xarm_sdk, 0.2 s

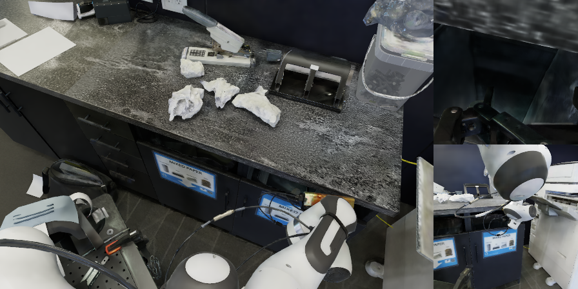R 816 -54 -133, 66 62 -42, 72 -68 11, 88. Camera 271 -220 749, 32 49 -81, 84 -54 1
arm.set_servo_cartesian([815.8, -54.0, -132.8, 165.3, -64.0, 59.8])
arm.set_gripper_position(850)

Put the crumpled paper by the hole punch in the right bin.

arm.set_servo_cartesian([777.8, -72.1, -122.5, 170.0, -63.5, 57.6])
arm.set_gripper_position(846)
